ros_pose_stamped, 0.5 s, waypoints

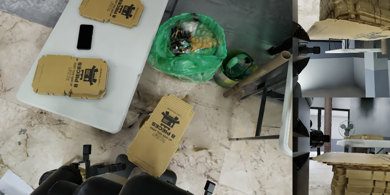R 55 -106 -29, 24 97 -2, 2 -3 -100, 28. L 69 126 -8, 43 -90 -4, -3 -6 100, 28. Camera 186 49 880, 27 9 -96, 31 -95 0
right_pose: {position: {x: 0.0550, y: -0.1064, z: -0.0289}, orientation: {x: -0.710, y: 0.078, z: -0.093, w: 0.693}}
right_gripper: {position: 0.0282}
left_pose: {position: {x: 0.0692, y: 0.1260, z: -0.0085}, orientation: {x: 0.706, y: 0.140, z: 0.171, w: 0.673}}
left_gripper: {position: 0.0282}

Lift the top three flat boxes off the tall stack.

right_pose: {position: {x: 0.0522, y: -0.0951, z: -0.0331}, orientation: {x: -0.707, y: 0.080, z: -0.090, w: 0.697}}
right_gripper: {position: 0.0269}
left_pose: {position: {x: 0.0540, y: 0.1020, z: -0.0339}, orientation: {x: 0.691, y: 0.156, z: 0.152, w: 0.690}}
left_gripper: {position: 0.0277}
